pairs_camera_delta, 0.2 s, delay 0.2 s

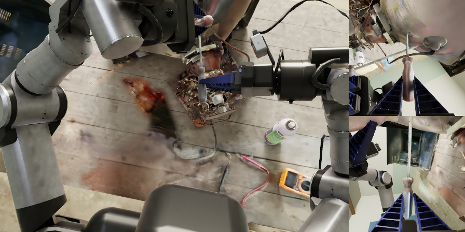R 69 -77 690, -97 -8 24, 22 18 96, 21. L 65 -206 663, 55 -19 81, -8 -98 -18, 20. Camera 1023, 0 -26 -96

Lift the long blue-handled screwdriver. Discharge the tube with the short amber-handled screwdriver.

R: position x=-6 y=-6 z=+2 rotation rx=+0.1 ry=+0.0 rz=+0.0 grip=-21 | L: grip=-20
